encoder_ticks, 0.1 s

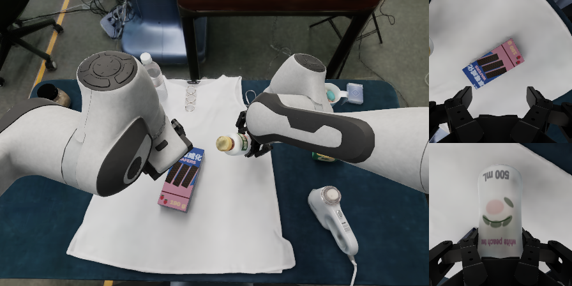R joints -58 25 69 -133 -4 134 29, 472 -103 135, -18 32 -93, -88 -48 1, 48. L joints -13 -26 -7 -145 -4 120 73, 376 106 292, 1 0 -100, -69 72 0, 75. Camera 173 -27 878, 38 2 -92, 1 -100 -1
1383,2333,2830,540,2003,3578,2376,48,1899,1754,1963,400,2007,3408,2883,75

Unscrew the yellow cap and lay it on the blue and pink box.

1335,2366,2851,534,2039,3566,2344,9,1888,1783,1943,424,2000,3411,2854,76
